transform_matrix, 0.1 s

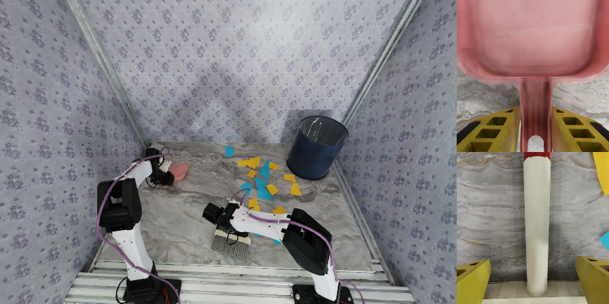R 234 11 26, 32 -10 -94, -22 -98 3, 78. L 443 359 40, 29 -9 -95, -8 -99 7, 24. Camera -65 9 831, 68 4 -73, 4 -100 -2
right matrix: 0.923 -0.218 0.318 0.234 -0.195 -0.975 -0.103 0.011 0.332 0.033 -0.943 0.026; gripper: 0.078
left matrix: 0.955 -0.078 0.286 0.443 -0.055 -0.994 -0.090 0.359 0.291 0.070 -0.954 0.040; gripper: 0.024

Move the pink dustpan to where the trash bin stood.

right matrix: 0.916 -0.242 0.319 0.236 -0.220 -0.970 -0.105 0.007 0.335 0.026 -0.942 0.018; gripper: 0.079
left matrix: 0.947 -0.054 0.317 0.453 -0.039 -0.998 -0.051 0.370 0.319 0.036 -0.947 0.030; gripper: 0.014
